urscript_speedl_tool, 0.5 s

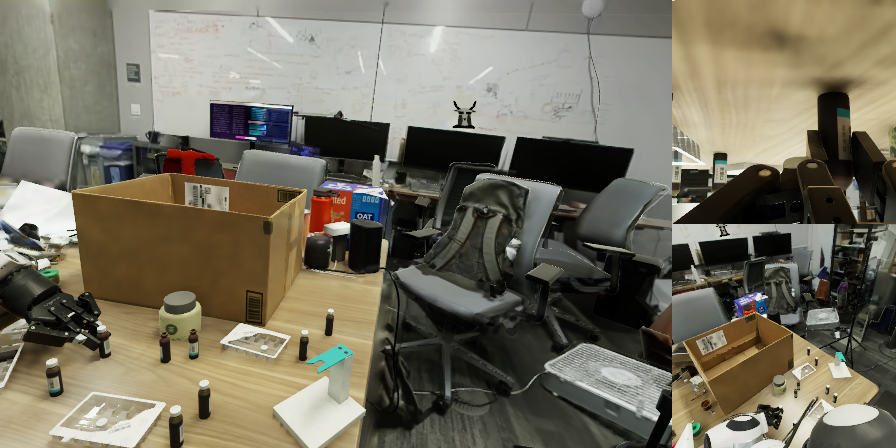R -408 412 539, 83 56 -4, 5 -1 100, 17. Camera 449, 2 27 96, 100 -9 0

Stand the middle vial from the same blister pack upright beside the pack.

speedl(in_tool([-0.007, 0.007, -0.007, -0.01, 0.00, -0.01]), a=5)
rq_move(155)
